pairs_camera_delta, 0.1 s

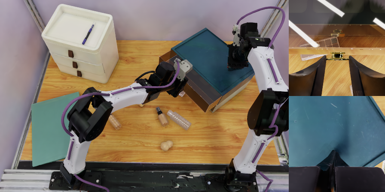R 375 -125 979, 3 1 100, 100 6 -4, 0. L 155 -48 994, 69 -20 69, 61 69 -40, 39. Camera 960, 0 -51 -86

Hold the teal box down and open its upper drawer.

R: position x=+0 y=+6 z=+6 rotation rx=-1.6 ry=-0.2 rz=+0.2 | L: position x=-32 y=+19 z=-11 rotation rx=-0.5 ry=-0.2 rz=+0.4 grip=-7
